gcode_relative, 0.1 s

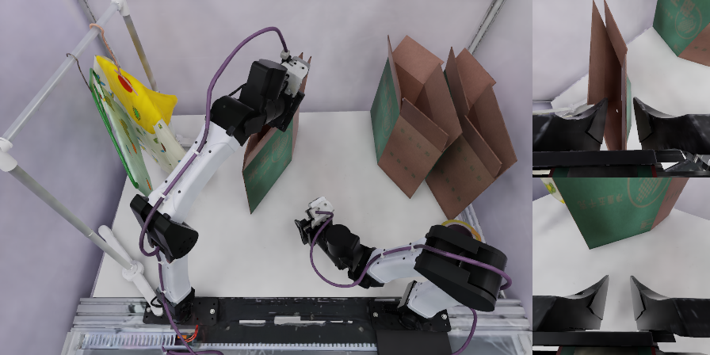R 247 -33 95, 82 53 -23, 55 -83 2, 40. L 426 36 352, 78 -33 -54, -50 -84 -22, 47. Camera -147 24 953, 53 5 -85, 3 -100 -5

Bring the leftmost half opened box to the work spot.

T1 G91 G1 X0.2 Y0.1 Z0.5 A0.0 B0.0 C0.0 S39.6
T2 G91 G1 X-0.5 Y0.2 Z0.9 A0.0 B0.0 C0.0 S45.6
